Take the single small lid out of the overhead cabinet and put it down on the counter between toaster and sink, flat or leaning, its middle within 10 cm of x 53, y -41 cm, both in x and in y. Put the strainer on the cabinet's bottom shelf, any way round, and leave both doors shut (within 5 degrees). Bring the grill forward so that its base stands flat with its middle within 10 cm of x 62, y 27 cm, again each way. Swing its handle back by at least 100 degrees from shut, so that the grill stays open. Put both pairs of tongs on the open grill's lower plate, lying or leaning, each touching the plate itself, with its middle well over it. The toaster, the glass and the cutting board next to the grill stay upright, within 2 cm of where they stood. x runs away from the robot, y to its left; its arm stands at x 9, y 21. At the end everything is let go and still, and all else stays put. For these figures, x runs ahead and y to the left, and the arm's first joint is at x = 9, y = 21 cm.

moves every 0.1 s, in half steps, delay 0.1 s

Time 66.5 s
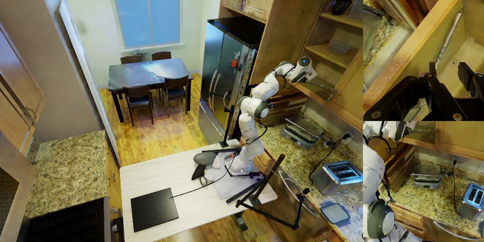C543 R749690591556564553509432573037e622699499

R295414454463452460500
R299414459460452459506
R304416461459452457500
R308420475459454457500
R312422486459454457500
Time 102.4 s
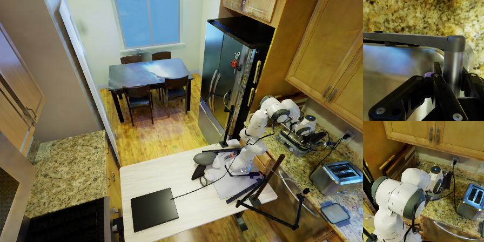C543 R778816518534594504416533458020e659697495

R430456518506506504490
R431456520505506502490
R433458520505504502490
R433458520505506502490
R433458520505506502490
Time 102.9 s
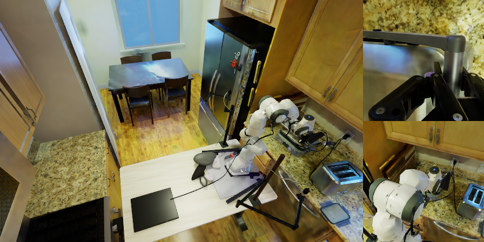C543 R774816519532595505413531462020e656696494

R431458520505506502490
R431458522505506502490
R433458522505506502490
R431458522505506502490
R433458522505506502490
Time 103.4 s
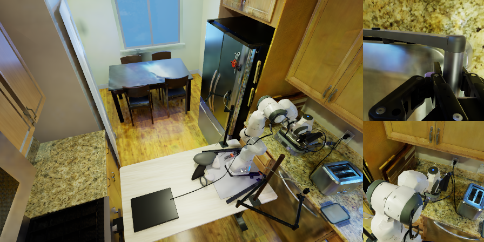C543 R771816520531595505411531465020e654696493

R433460522505506502490
R434460523505506502490
R434460523505506502490
R434460523505506502490
R432460524505506502490
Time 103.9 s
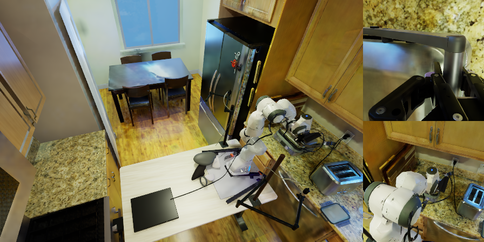C543 R767816521529595505409529469020e651696493

R432460524505508502490
R433460526505508502490
R433460526505508502490
R435460525504508501490
R435462525504508501490
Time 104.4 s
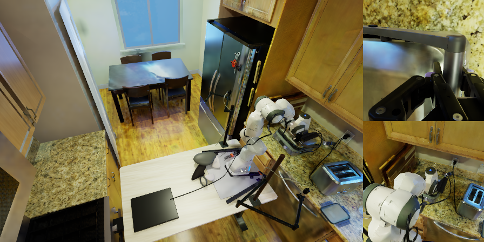C543 R763816522528596505408528474020e649695492

R435462525504508501490
R435462525505508502490
R435462527505508502490
R435462527505508502490
R463474509504506501490
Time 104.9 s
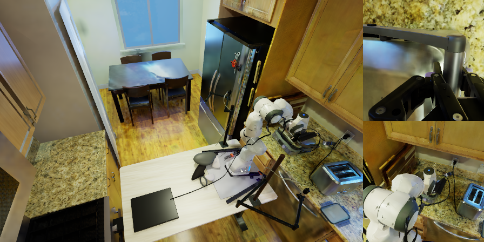C543 R760816524526596505406527478020e646695492

R489484493
R506494481
R519504470
R519504470
R519504470
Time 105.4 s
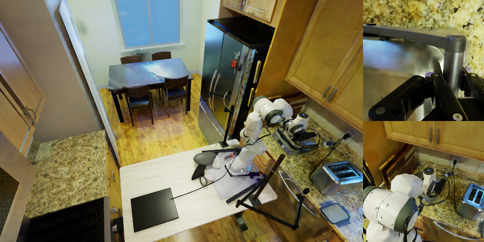C543 R760816524526596506406527478020e646695492

R519504470
R519504470
R521504469
R521504469
R521504469
R521504469
R521504469
R521504469
R521504469
R521504469
R521504469
R501490497501500497490
R483476525
R473470531
R461464539504502499490
R453464542
R448464546504506501490
R439462549505508502490
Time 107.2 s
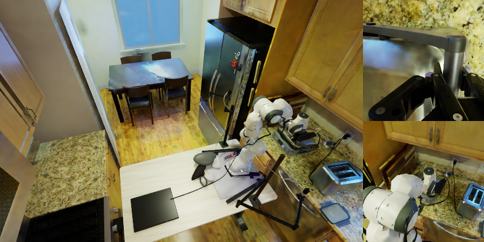C543 R759816524526596506406526479020e645695491

R434462553505510502490
R431462552507512502490
R433462551507512502490
R433462551507512502490
R433462551507512502490
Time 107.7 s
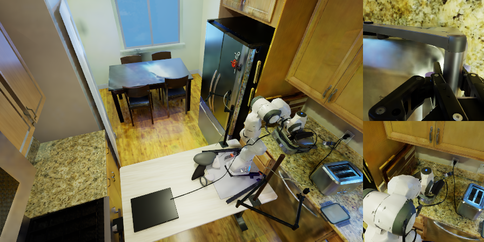C543 R754816527523597505404524486020e642695491

R435462551509512501490
R435462551509512501490
R435462551509512501490
R433462551509512501490
R434462553509512501490
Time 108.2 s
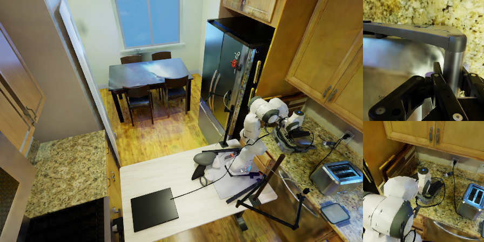C543 R749816530522597505403522493020e639696491

R434462553509514501490
R435460551509512501490
R439460549509512501490
R448462544509508501490
R455462539506506500490
